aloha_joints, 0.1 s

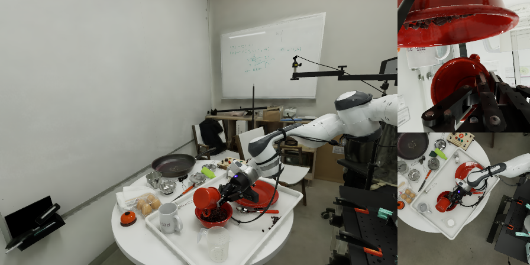R joints -72 92 60 -112 6 153 -111, 618 105 129, 33 91 -25, -92 37 14, 10. Camera 316 720 617, 50 -82 -27, -86 -51 -5
[-1.251, 1.611, 1.050, -1.946, 0.109, 2.662, -1.938, 0.12]

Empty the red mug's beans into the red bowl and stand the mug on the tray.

[-1.220, 1.492, 1.050, -1.998, 0.101, 2.713, -1.878, 0.00]
